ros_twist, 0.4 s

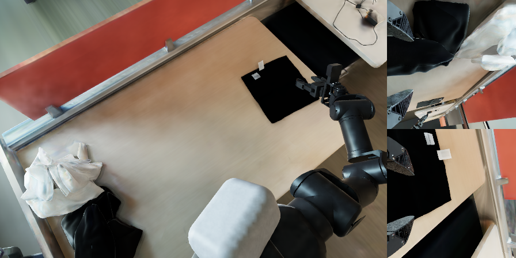R 364 -781 119, 72 -34 -61, -43 -90 0, 71. L 317 513 164, 43 -80 -41, -15 -51 84, 82. Camera 160 47 1130, 29 -20 -94, -58 -81 0

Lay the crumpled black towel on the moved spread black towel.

right_twist: {linear: {x: 0.000, y: 0.000, z: 0.000}, angular: {x: 0.00, y: 0.00, z: 0.00}}
right_gripper: {position: 0.072}
left_twist: {linear: {x: 0.008, y: -0.006, z: -0.057}, angular: {x: 0.00, y: 0.00, z: 0.00}}
left_gripper: {position: 0.084}
